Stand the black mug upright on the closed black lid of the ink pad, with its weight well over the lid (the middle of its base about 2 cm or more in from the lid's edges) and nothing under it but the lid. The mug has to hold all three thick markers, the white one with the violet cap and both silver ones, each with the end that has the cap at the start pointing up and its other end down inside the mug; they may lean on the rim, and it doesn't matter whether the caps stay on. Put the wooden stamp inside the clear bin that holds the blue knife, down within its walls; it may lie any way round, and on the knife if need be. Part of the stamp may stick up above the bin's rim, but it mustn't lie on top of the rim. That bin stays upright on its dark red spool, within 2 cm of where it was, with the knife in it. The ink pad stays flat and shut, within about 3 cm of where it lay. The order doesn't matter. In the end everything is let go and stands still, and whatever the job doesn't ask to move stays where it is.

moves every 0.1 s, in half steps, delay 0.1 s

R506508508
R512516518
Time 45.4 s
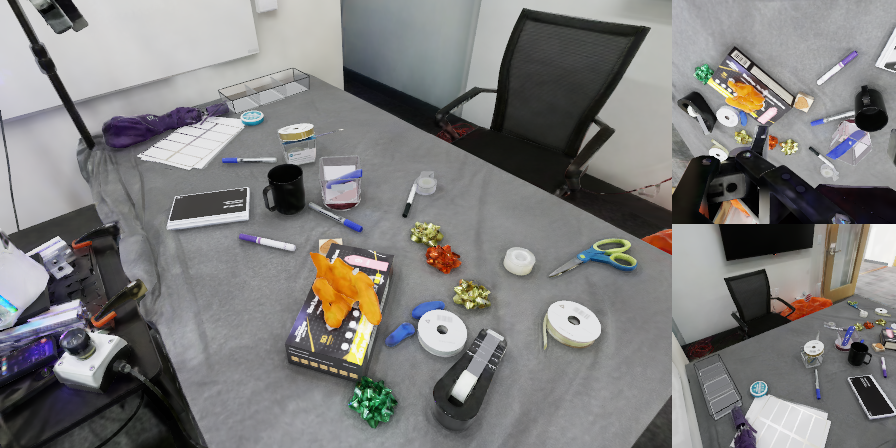C543 R412537383535593493467520592088e284497334

R527544541500500502460
R543570561502500502460
R562606585502500508460
R574632602504502514465
R582648612506502520475
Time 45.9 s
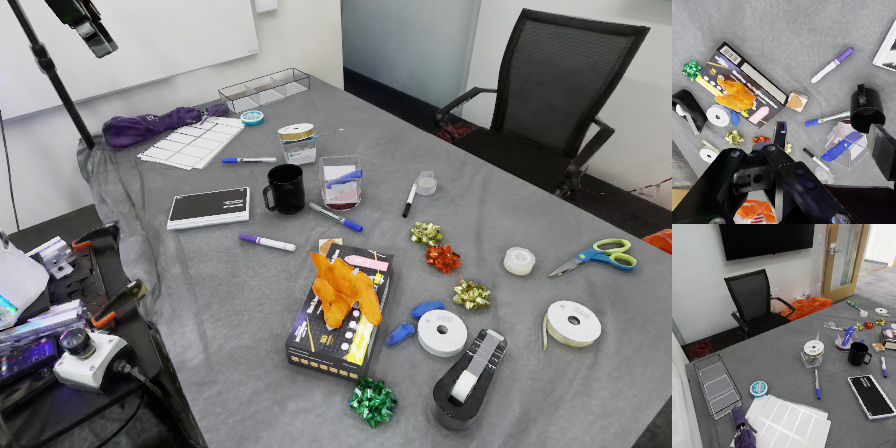C543 R418547390534594493465520592059e291492337

R588654616505502524486
R591656618507504528500
R593652620507504528500
R597648624507504528500
R599648628505504528500
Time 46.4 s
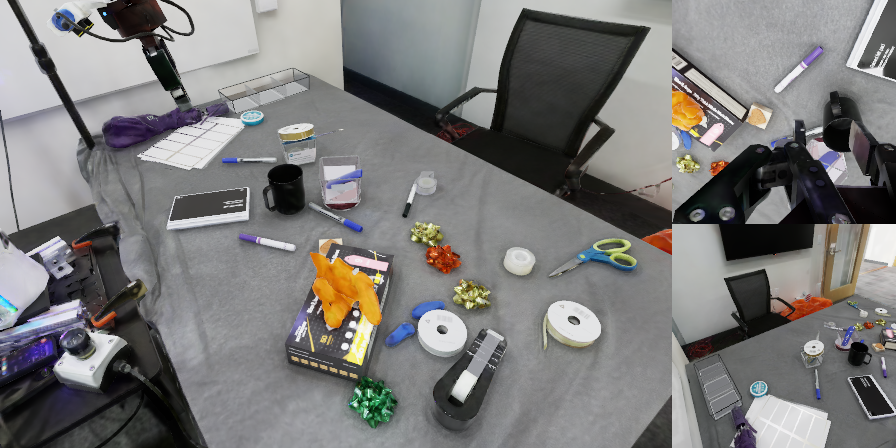C543 R431575407521598496463512592039e319476351

R601650630505504528500
R601652632505504528500
R603652632507504524500
R603652632508502520500
R593638620506502514500
